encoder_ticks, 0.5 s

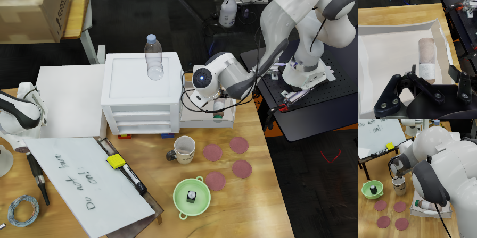R joints 31 22 -20 -113 -4 108 -53, 483 60 179, -38 -29 -88, -87 45 22, 72. Camera 888 728 1255, -16 -49 -86, -95 32 0
2399,2300,1825,758,2002,3281,1442,72

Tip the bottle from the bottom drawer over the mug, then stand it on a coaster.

2399,2344,1829,705,2016,3376,1449,71
